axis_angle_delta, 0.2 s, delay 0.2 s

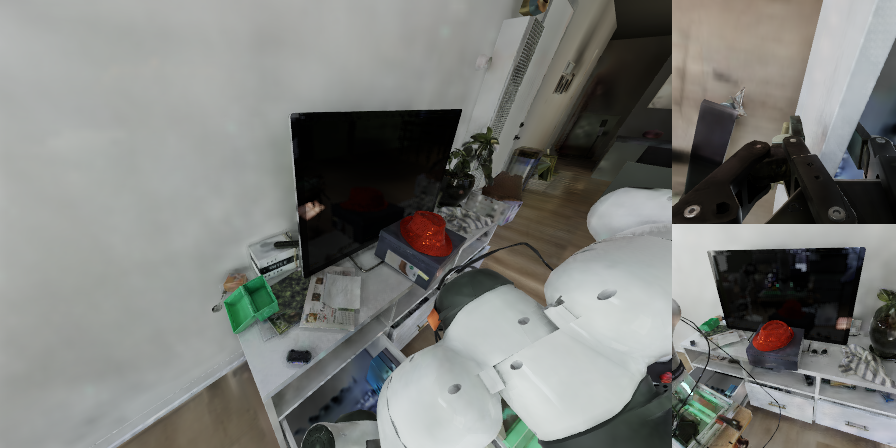R 468 -136 256, -22 1 -98, 35 -93 -8, 35. Camera 579 -36 1157, -40 -75 -53, -89 45 4

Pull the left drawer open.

position: -0.3 3.5 0.6; rotation: 0.91 0.30 0.27 4.4; gripper: 3.5
